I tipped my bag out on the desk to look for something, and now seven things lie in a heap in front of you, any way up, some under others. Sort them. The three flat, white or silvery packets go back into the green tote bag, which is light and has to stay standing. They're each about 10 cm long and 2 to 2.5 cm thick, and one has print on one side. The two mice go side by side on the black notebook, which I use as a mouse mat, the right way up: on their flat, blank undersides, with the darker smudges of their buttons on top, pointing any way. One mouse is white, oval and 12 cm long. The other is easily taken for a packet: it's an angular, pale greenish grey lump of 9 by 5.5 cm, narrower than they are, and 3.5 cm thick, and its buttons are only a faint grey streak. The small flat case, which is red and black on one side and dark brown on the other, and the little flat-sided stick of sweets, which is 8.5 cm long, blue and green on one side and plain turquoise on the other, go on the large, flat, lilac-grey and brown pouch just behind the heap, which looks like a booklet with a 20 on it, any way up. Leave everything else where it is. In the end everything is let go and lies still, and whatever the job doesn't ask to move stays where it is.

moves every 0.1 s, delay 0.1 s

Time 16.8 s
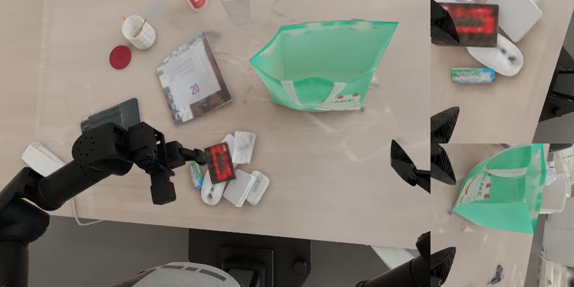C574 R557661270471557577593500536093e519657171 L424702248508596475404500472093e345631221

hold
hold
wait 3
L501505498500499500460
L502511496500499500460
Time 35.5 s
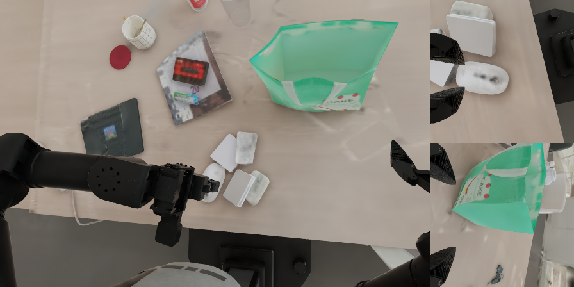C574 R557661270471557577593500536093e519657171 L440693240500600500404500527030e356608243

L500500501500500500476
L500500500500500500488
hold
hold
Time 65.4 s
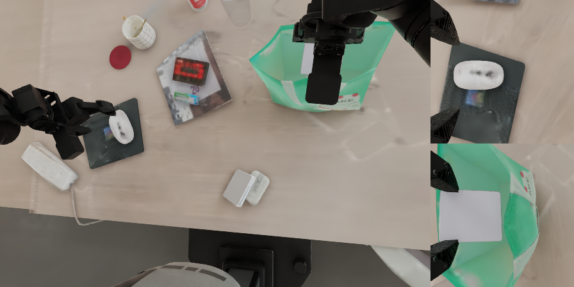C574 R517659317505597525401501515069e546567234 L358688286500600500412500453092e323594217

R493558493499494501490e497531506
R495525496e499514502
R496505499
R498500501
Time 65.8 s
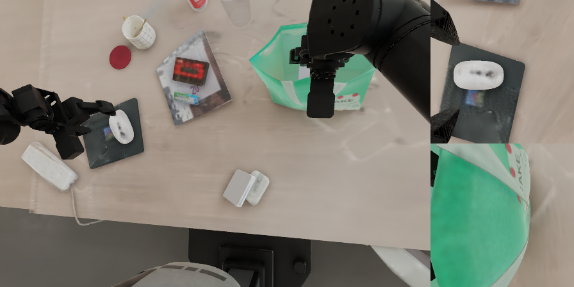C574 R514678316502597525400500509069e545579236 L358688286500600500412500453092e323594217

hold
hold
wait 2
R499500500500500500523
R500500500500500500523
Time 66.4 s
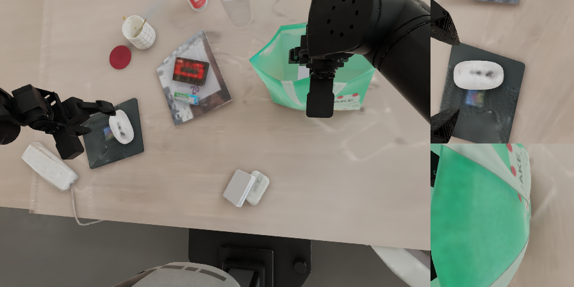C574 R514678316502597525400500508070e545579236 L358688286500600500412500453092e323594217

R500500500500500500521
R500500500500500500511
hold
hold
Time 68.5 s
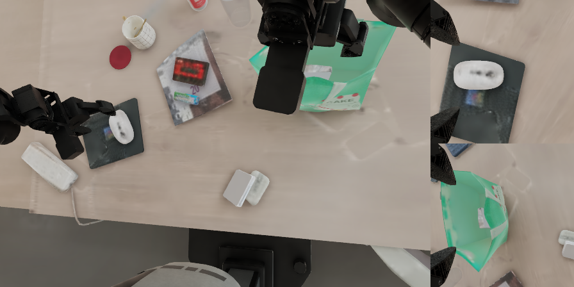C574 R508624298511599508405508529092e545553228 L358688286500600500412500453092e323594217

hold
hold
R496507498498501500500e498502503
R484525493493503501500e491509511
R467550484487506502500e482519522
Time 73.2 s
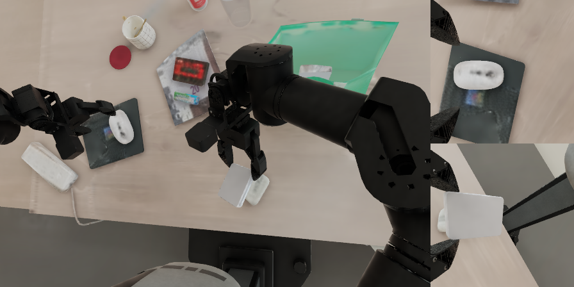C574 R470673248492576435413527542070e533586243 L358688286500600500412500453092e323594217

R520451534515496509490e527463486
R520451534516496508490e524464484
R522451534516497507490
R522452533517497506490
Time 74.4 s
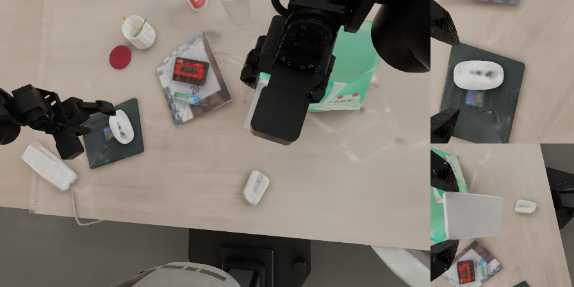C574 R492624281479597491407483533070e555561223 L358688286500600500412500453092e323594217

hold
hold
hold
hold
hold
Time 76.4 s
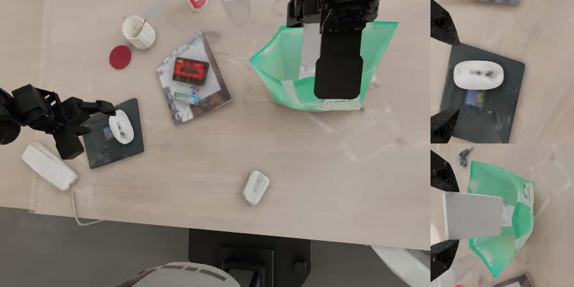C574 R514626312502597525400500509070e548563231 L358688286500600500412500453092e323594217

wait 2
R499511504e498505503
R498542511498501501490e492518512
R499581515494502501490e483535522
R501610510491501500490e476549526
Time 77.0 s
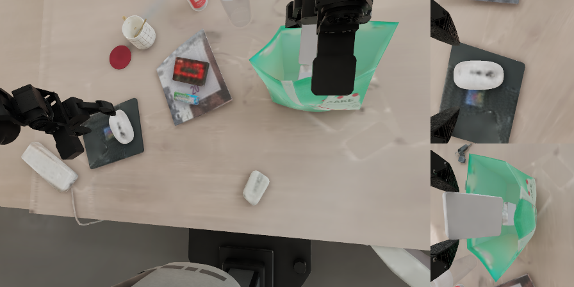C574 R514641317501597524400499510070e545570234 L358688286500600500412500453092e323594217

R501619499490500500490e475555522
R502605489491500500490e479550514
R502571487494500500490e486535507
R501530493e494515502
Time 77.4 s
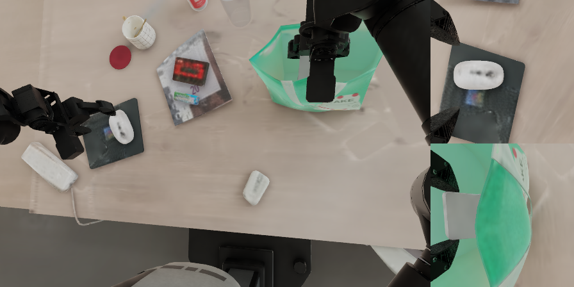C574 R514681315502599513400500509070e537585241 L358688286500600500412500453092e323594217

R499506499
hold
hold
hold
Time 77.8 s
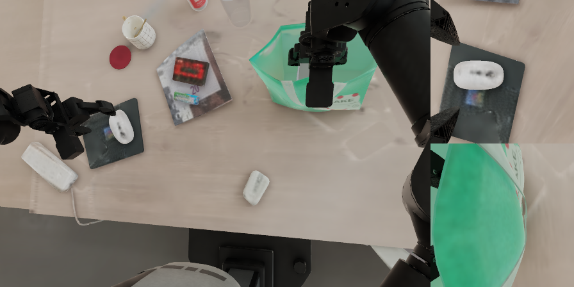C574 R514683315501599512400500509070e537588242 L358688286500600500412500453092e323594217

hold
R500500501500500500515
R500500501500500500515
R501500500500500500513
R501500499500500500507
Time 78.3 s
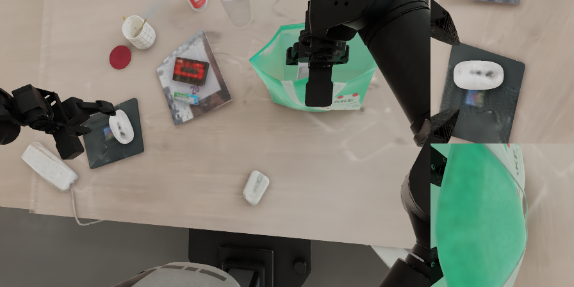C574 R514682315501599513400500509082e536588242 L358688286500600500412500453092e323594217

hold
hold
hold
hold
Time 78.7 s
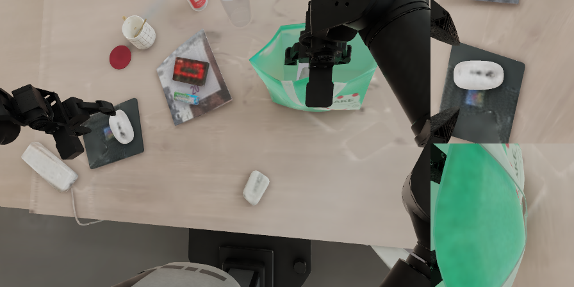C574 R514683315501599512400500509084e537588242 L358688286500600500412500453092e323594217

R501479501
R500458501499500501500
R499445503
R500446504
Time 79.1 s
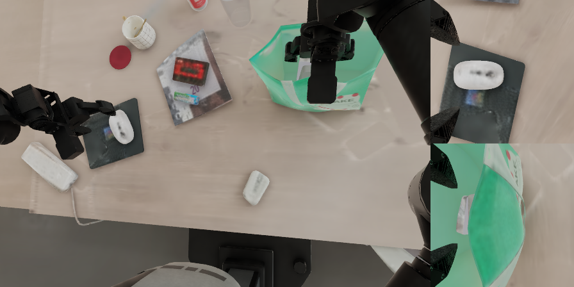C574 R514670314500599511400499509084e537582241 L358688286500600500412500453092e323594217

R501447503
R501447502
R501447502501500500508
R500448502501499499508
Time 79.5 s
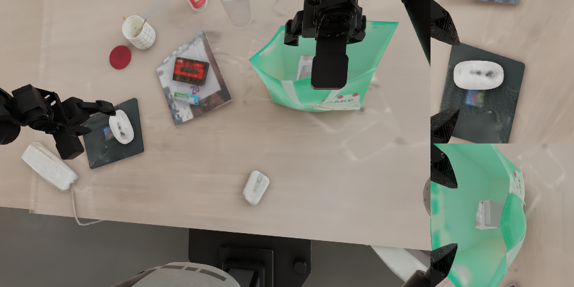C574 R514651314500599511400499509084e537575241 L358688286500600500412500453092e323594217

R500469502501500499507
R500489502
hold
hold
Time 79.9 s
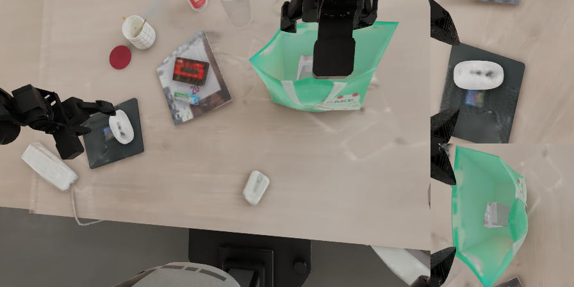C574 R514641315501599512400500509092e536570241 L358688286500600500412500453092e323594217

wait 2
L505502500500502500500e502501503
L518507499499506502500e507505511
L539514497497512503500e515511522
L560519494495518503500e525517532
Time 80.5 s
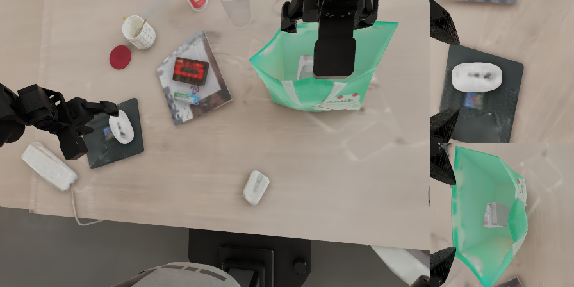C574 R514641315501599512400500509092e536570241 L362690286498600499409498458092e326595220

L576523490495522503500e534522537
L591525483496525503500e542528538
L602525474496528502500e551533537
L611522465497529500500e558536533
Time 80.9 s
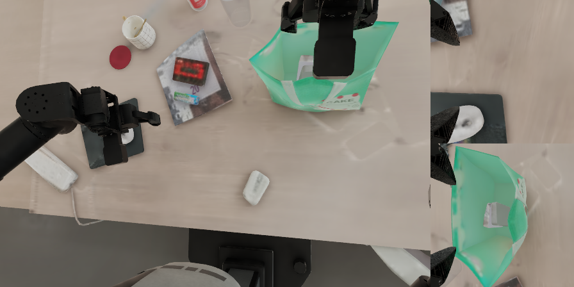C574 R514641315501599512400500509092e536570241 L392699280491599495401490487092e340604233

L615516457498529499500e564537526
L616509449499528497500e567537519
L612501445500525494500e567534511
L603494443500522493500e563530503
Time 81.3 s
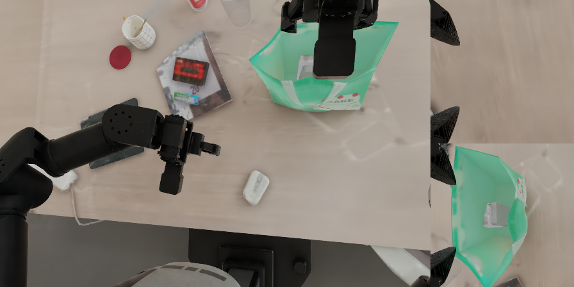C574 R514641315501599512400500509092e536570241 L440704259491600497405492530092e367619242

L589488446501519493500e557525498
L574485451501516493500e548519495
L554486462500511494500e536513494
L533490477500506496500e522508496
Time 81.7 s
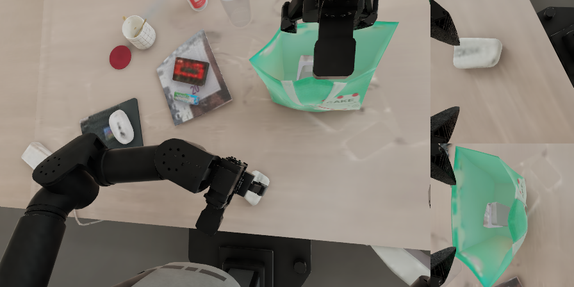C574 R514641315501599512400500509092e536570241 L467700241498600499413499549092e384627241

L514495491e509503498
L504498498
hold
hold
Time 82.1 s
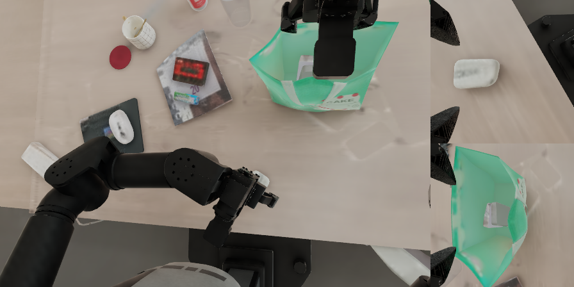C574 R514641315501599512400500509092e536570241 L472698237500600499414501552092e389629240

hold
L501506499500500500488
L501512499500500500488
L500516498500500501490
L499517499500500501495e502493505
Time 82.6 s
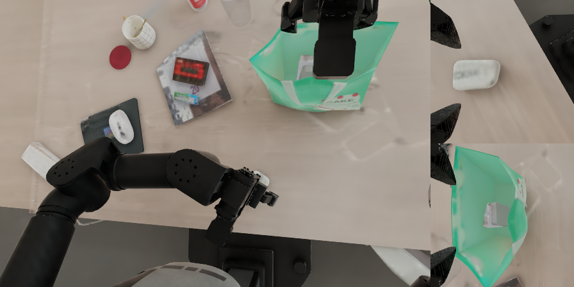C574 R514641315501599512400500509092e536570241 L473701237501600500414501552083e389629240

L499517498e502492506
L497510502
L498511500
L500513500
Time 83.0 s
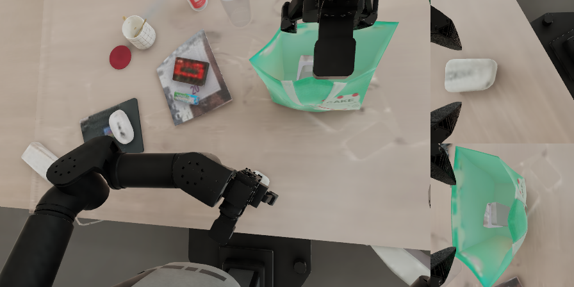C574 R514641315501599512400500509092e536570241 L473706237501600500414500551080e390628241

L499516499
L499516499
L499517499
L499512498
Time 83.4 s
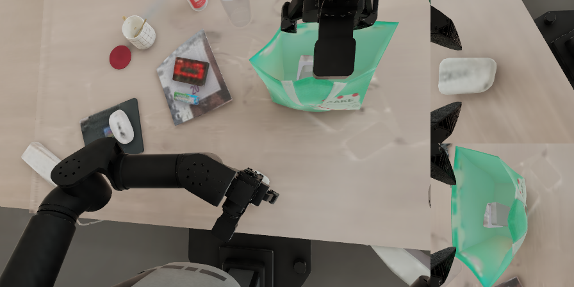C574 R514641315501599512400500509092e536570241 L473711237501600500414500551080e391629240

L499505498500501500460
L500501499500501500460
L499501500500500500460
L499501500500500500460
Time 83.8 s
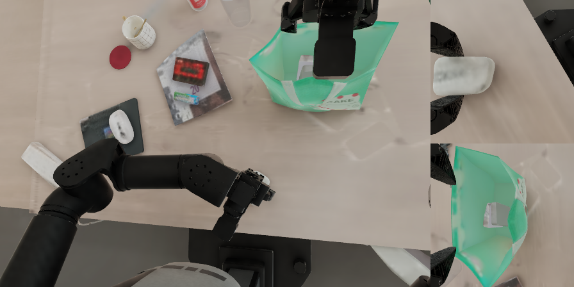C574 R514641315501599512400500509092e536570241 L473713237501600500415500552055e392630239

L499501500500500500460
L499501500500500500460
L499501500500500500460
L499486500
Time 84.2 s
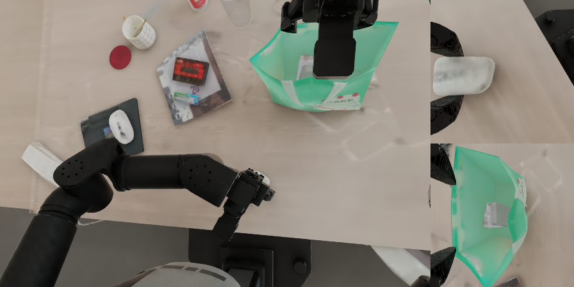C574 R514641315501599512400500509092e536570241 L473713237501600500415501552054e391629240

L499471500
L502456502
L503450502
L493446505497502492490
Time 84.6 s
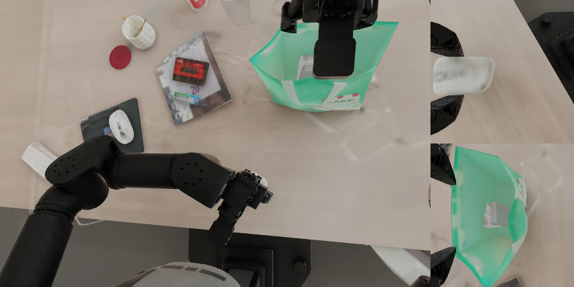C574 R514641315501599512400500509092e536570241 L472699236500600500415500552054e386625242

L483444507493503485490e451470513
L465451515492500484490e433470505
L457457518493499485490
L471477512496498491490
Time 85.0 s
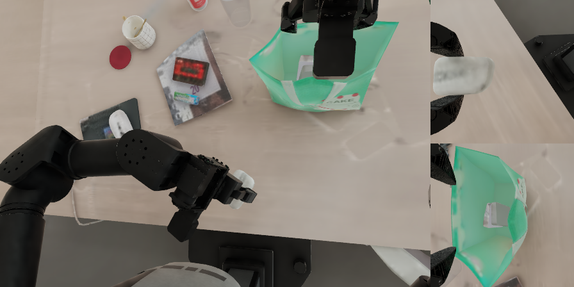C574 R514641315501599512400500509092e536570241 L461680239520597486419524553054e371617245

L490491508500498497490
L501498499
hold
hold
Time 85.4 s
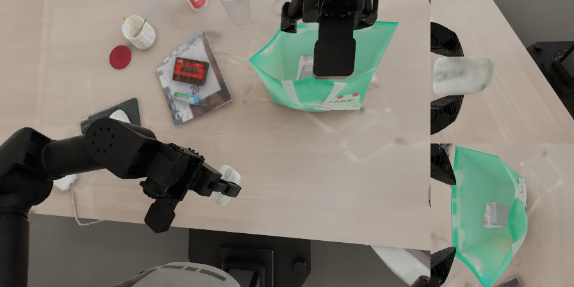C574 R514641315501599512400500509092e536570241 L459678240523596486419526552054e362615243

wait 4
L496501507500498500490e496501498
L482505525499490500490e485505491
L458513547497480500490e469509480
L427521564496471501490e455510468
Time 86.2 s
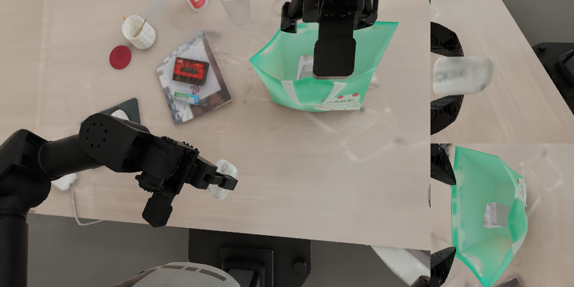C574 R514641315501599512400500509092e536570241 L452680250525596488413528540054e355617238

L394528570496465504490e447506458
L362531563496462508490e444500451
L338528547497461511490e445491446
L396515523498476508490e467492466
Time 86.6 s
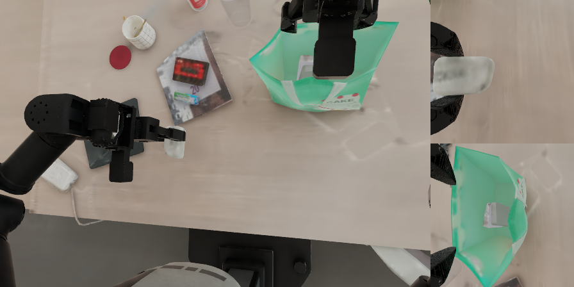C574 R514641315501599512400500509092e536570241 L410690273522597494402522498054e338618225

L393507510499478509490e472486468
L371501502499476511490e469479462
L394500501499481510490e476482471
L416493494500486508490e483483477
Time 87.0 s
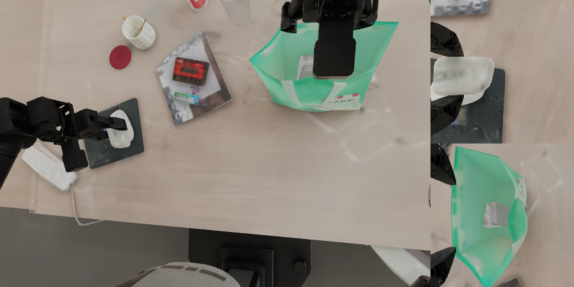C574 R514641315501599512400500509092e536570241 L363693279509600499406508466054e325612211

L419490489500487508490e485482477
L424488491500488509490e487482481
L471494496500495503490e495493492
L495500498
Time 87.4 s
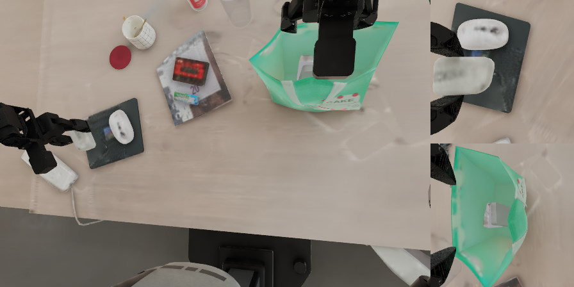C574 R514641315501599512400500509092e536570241 L335689277499600500412499452054e319606204

L500501499
L500500500
hold
L500506500
L500512500
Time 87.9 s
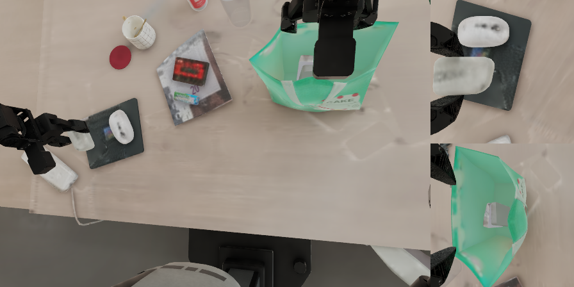C574 R514641315501599512400500509092e536570241 L335690277499600500412499452054e319606204

L501516499
L502516499
L502516498
L501516498
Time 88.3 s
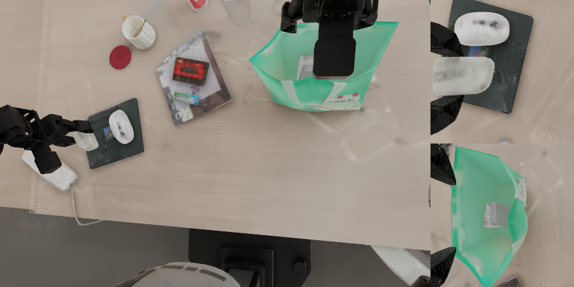C574 R514641315501599512400500509092e536570241 L335696277499600500412499452054e320608204

L500515498
L501515499500500500490
L502516499
L501516498
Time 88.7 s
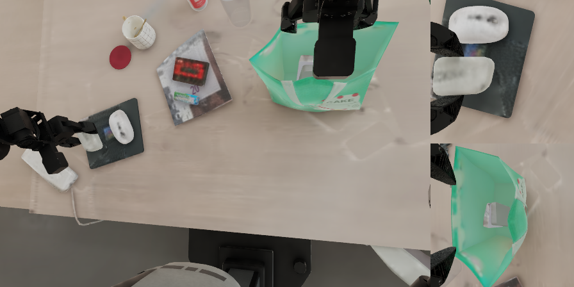C574 R514641315501599512400500509092e536570241 L335701277499600500412499452054e321610205

L501516498
L501516498
L502517498
L501515498
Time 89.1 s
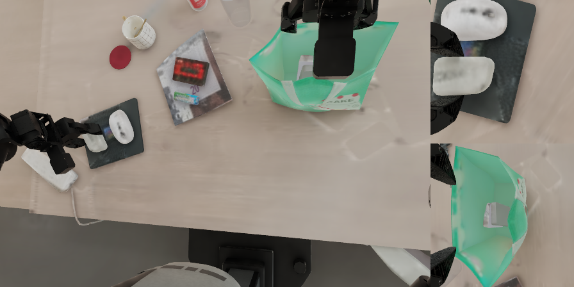C574 R514641315501599512400500509092e536570241 L335706277499600500412499452054e322612205

L501509499500500500517
L501503499500500500517
L501501499500500500515
L500501499500500500507
